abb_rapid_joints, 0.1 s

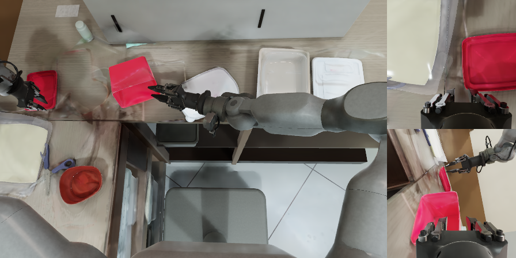R joints 29 69 -103 88 11 9 30, 526 203 123, 32 93 -18, 26 9 96, 39. L joints 126 44 -35 -47 129 25 -60, 508 613 54, 1 0 -100, 100 5 1, 28. Camera 148 4 918, 30 7 -95, 2 -100 -7
T_ROB_R: MoveAbsJ [29.3,68.6,-103.3,88.5,10.6,9.3,30.2], vmax, fine, tool0;
T_ROB_R: g_MoveTo 39.3;
T_ROB_L: MoveAbsJ [125.9,43.8,-34.7,-46.7,128.5,25.1,-59.7], vmax, fine, tool0;
T_ROB_L: g_MoveTo 27.6;

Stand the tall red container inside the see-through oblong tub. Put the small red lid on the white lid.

T_ROB_R: MoveAbsJ [28.1,69.9,-102.7,88.7,10.4,4.9,32.0], vmax, fine, tool0;
T_ROB_R: g_MoveTo 39.6;
T_ROB_L: MoveAbsJ [128.5,43.6,-35.7,-42.7,126.6,25.5,-61.6], vmax, fine, tool0;
T_ROB_L: g_MoveTo 28.4;
